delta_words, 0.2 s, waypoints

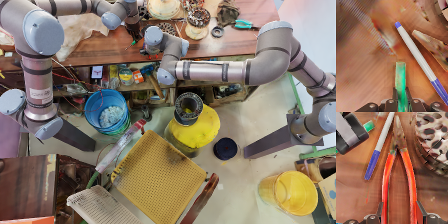R -72 1043 715, -7 93 35, 98 -1 20, 46. L -171 1048 808, -1 100 -1, 75 0 -66, 13. Camera 1063, 1 94 33, 100 -1 0

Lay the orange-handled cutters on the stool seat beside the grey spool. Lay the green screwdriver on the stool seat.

R right 9 up 45 near 16 tipaway 0 close 41 L right 2 up 18 near 5 tipaway 0 close 13
